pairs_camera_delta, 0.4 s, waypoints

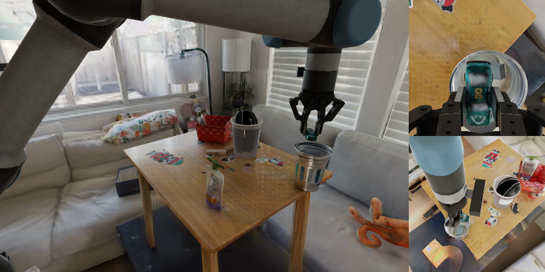R 291 -20 604, 3 93 38, 97 6 -22, 24. Camera 398, -2 -92 -38

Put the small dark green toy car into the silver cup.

position x=+13 y=+8 z=-7 rotation rx=+0.2 ry=-1.1 rz=-0.1 grip=-24
